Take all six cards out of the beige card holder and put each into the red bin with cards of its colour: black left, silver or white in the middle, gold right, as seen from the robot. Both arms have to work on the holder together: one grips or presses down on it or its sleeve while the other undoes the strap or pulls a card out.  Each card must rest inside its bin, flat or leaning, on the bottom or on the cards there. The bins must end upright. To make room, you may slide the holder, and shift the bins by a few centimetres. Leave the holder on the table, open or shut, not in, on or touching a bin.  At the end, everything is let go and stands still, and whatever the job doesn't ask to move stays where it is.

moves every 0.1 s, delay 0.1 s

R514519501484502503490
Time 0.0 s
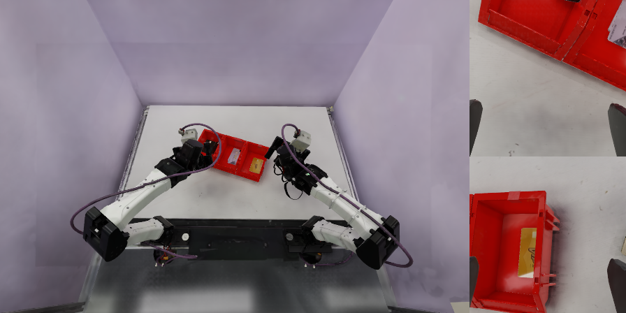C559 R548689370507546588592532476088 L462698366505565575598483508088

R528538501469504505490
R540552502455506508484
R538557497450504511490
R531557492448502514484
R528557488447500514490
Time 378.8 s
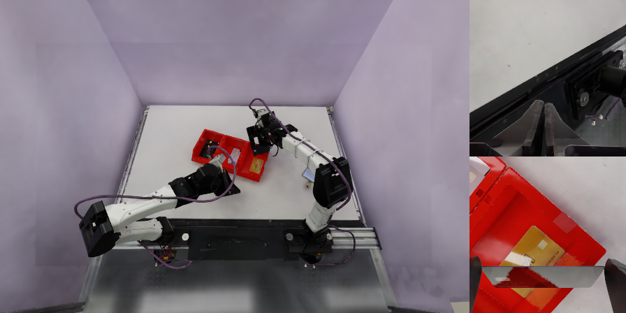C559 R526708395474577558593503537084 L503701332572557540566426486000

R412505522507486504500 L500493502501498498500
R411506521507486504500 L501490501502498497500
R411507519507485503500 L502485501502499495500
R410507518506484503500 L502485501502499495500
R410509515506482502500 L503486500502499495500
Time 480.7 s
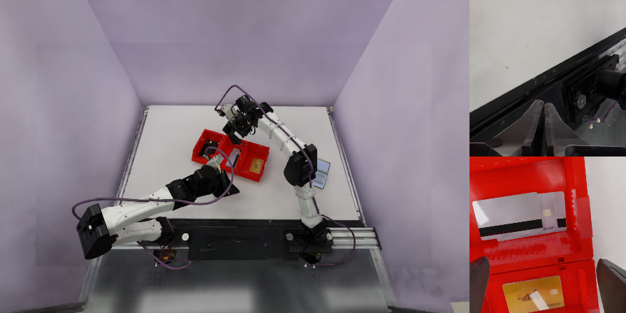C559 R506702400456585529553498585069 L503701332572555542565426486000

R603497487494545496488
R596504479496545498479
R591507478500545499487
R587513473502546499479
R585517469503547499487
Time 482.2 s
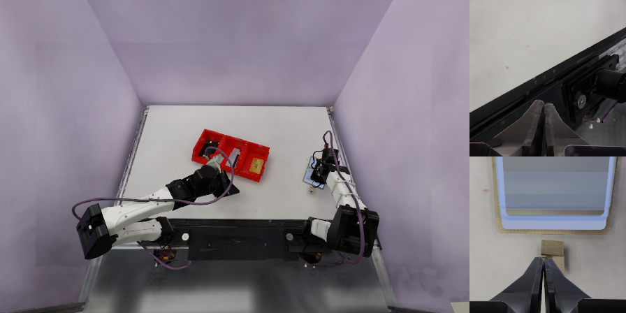C559 R596728356521586546590501456000 L503701332572555542565426486000

R505522511501497499500
R501513510500497499500
R501508506
R500508503
R500509500497498500500
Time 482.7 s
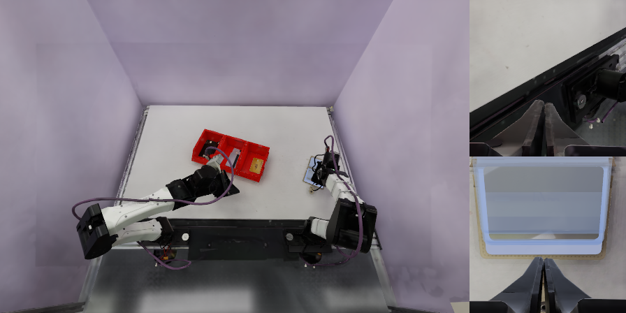C559 R598733358522584549590502457000 L503701332572555542565426486000

R500509499496498500500
R500509498496498500500
R500506498
R500502499
hold
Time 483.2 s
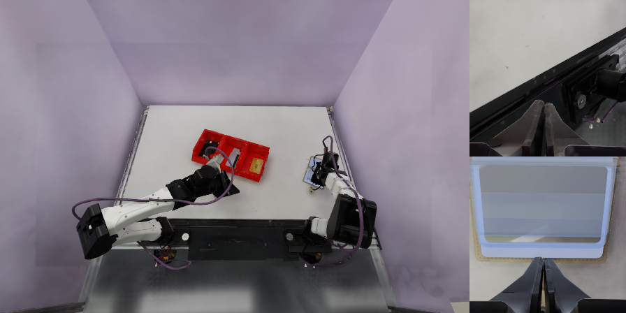C559 R599735358521586547591500458000 L503701332572555542565426486000

hold
R500502501504501498500 L523501516500501499500
R501505502507501497500 L545503531500502498500
R501506503509502496500 L567503545500504496500
R502503505510502495500 L578499552501505493500
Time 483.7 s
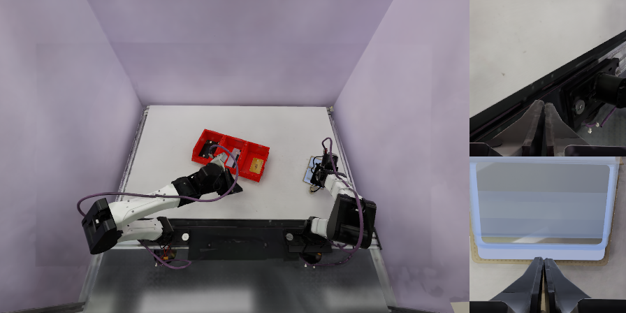C559 R598738357522585548591500458000 L509703336571558541567427487000

R504498510509502495500 L577493552503505491500
R504496511508502496500 L579481553505505488500
R504495509506502497500 L579482552505506489500
R502497506504502498500 L576490551503506491500
R501498502 L572501543502506493500
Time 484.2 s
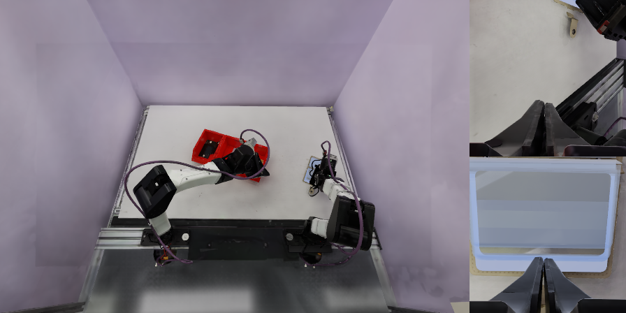C559 R599739359524581554591501458000 L539706356575555537563423486000

L568507535502506494500
L564516520501505497500
L562521509500504499500
L559528495499502502500
L559535485498502503500
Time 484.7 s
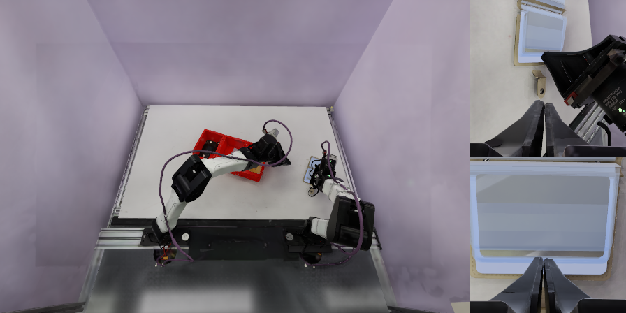C559 R599739359525580554591500458000 L564711370580550534557420482000

L555540481498500505500
L551543485498499505500
L535543492499497505500
L521541498499497504500
L508538502499496503500
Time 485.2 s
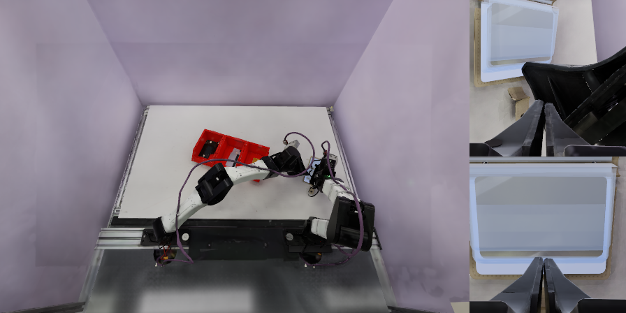C559 R599738359526579555590500457000 L585725362580553530559421481000

L507533503500497501500
L507527504
L508523505502498498500
L507516506502498498500
L507511506503498497500
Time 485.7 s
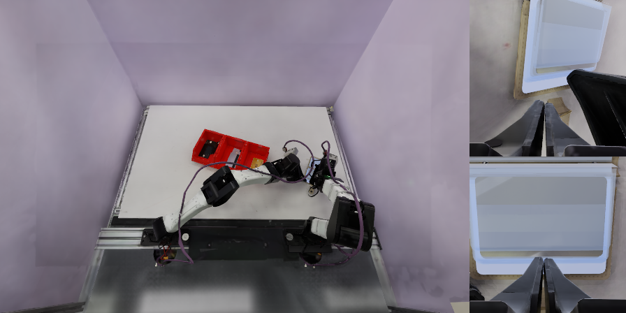C559 R599738359526579555590500457000 L586738361577557529563424484000

L506507506503498497500
L506507505503498496500
L504511504502499497500
L502517503
L500519501
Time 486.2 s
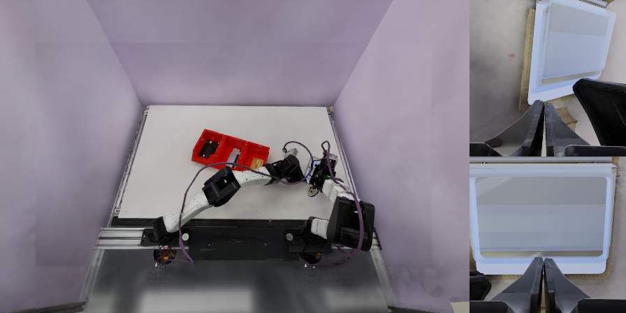C559 R599738359526579555590500457000 L587739362578554531561422483000

L499518501
L498516500
L499514501
L498514500
L498514500
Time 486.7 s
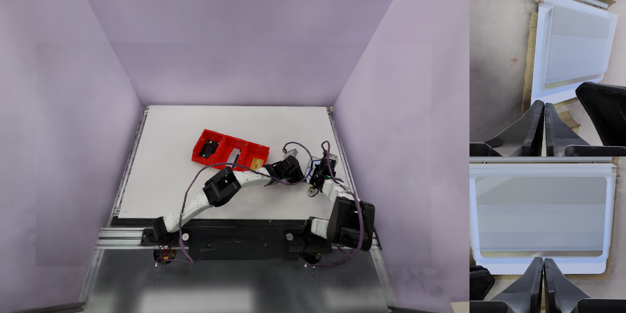C559 R599738359526579555590500457000 L588741363579553531560422483000

L498514500
L498511500
L497511500
L496511500
L496511499500499503500
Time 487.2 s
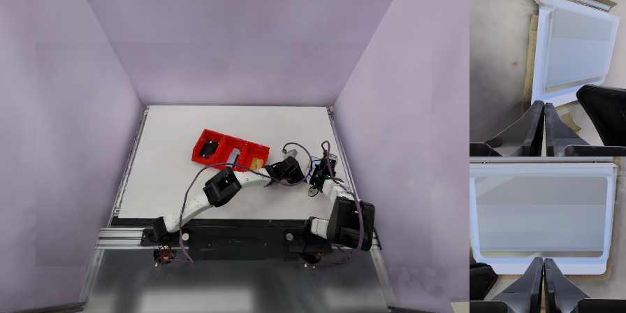C559 R599738359526579555590500457000 L588741363580552532558421482000

L496511499500499503500
R501500502 L496511499499499503500
R501501504499500501500 L496511500499499504500
R502501505 L495511500499499504500
R503501507 L495511500499499504500
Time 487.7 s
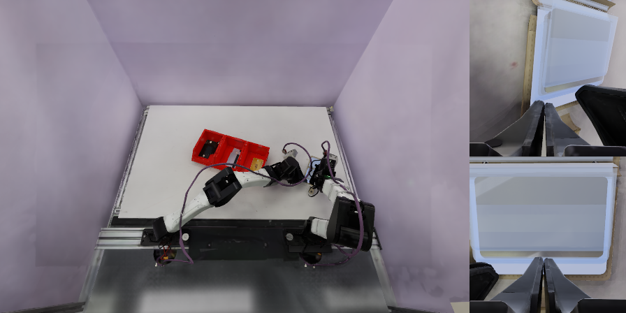C559 R599739359526580555590500457000 L588741363580551532558420482000

R504499510499500501500 L495511500499499504500
R505498511 L495511500499499504500
R506498512 L495511500499499504500
R506498512 L495511500499499504500
R505498511 L495511500499499504500
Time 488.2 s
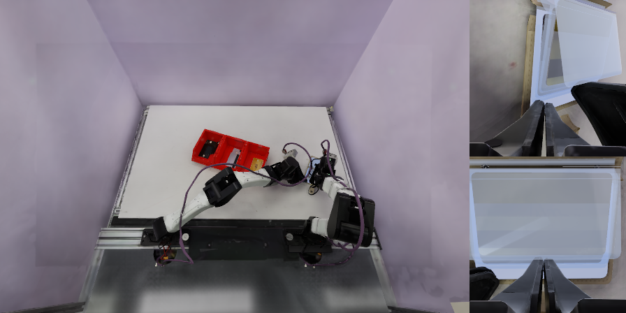C559 R599739360526581553590499457000 L588741363580551532557420482000

R505498511 L495511500499499504500
R505498510 L495511500499499504500
R505498510 L495511500499499504500
R505498510 L495511500499499504500
R505498510 L495510500499499504500
R505498510 L495510499499499504500
R505498510 L495511500499499504500
R505498510 L495511500499499504500
R505498510 L495511500499499504500
R505498510 L495510500499499504500
R504496507 L495511499499500504500
R502494505503500499500 L495511500499500504500
R502492505503500499500 L495511499499499504500
R503489506503500499500 L495511499499500504500
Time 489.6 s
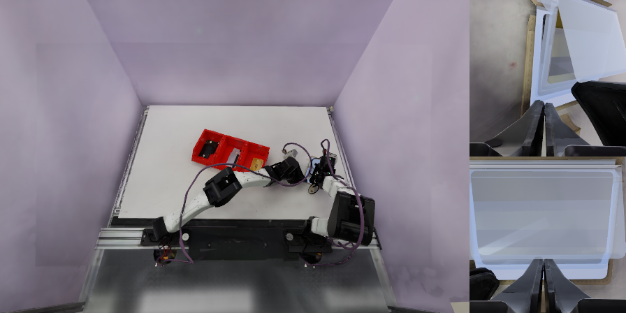C559 R599739360526581552590499457000 L588741363580551532557420482000

R504487508 L496510499499500504500
R505485509 L495510500499500504500
R507483513 L496510499499500504500
R509481517 L496510499499500504500
R514484524 L496510499499500504500
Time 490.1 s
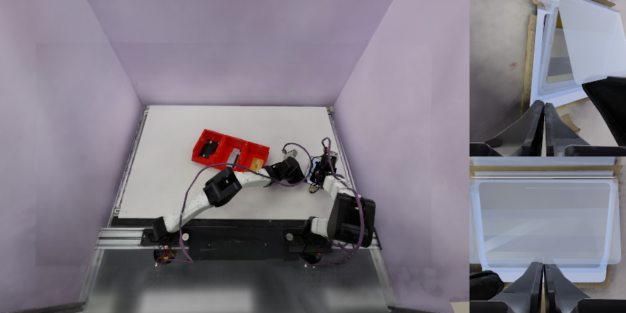C559 R600737362526580554590500457000 L588741363580551532558420482000

R517490529 L495510499499500504500
R520497534 L496498500499499504500
R522500539 L496487501500498503500
R524500543 L497477502500496503500
R526498547 L498466503500495501500
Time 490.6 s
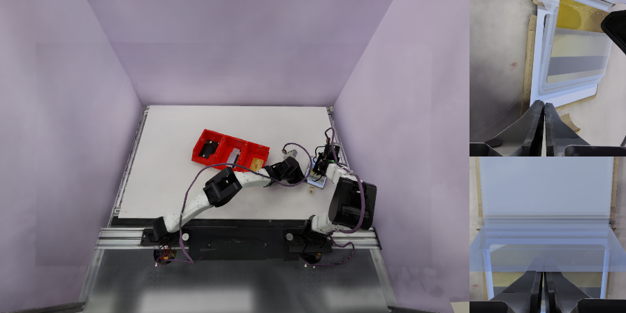C559 R605734374526581553590500457000 L588741363580551532558420483000

R516493527492499504540 L504467504501494500500
R506488507482499509540 L509469505502493498500
R498491489474500511540 L516470505502492496500
R492501474468500512532 L522471508503491493500
R489518465463501511540 L521471507503494492500
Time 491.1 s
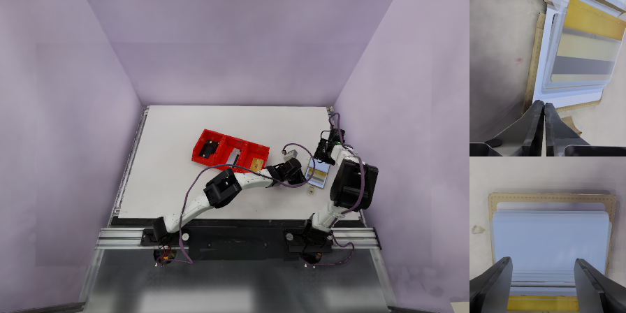C559 R609730385521586546591500457048 L588741363574556538564424488000

R488526461462502510533 L516472505502496492500
R492519468471502507514 L510472505502498493500
R494509476481502504500 L509472504502499493500
R497500483489502501500 L509472504502500493500
R500496490494502500500 L509472504502500493500
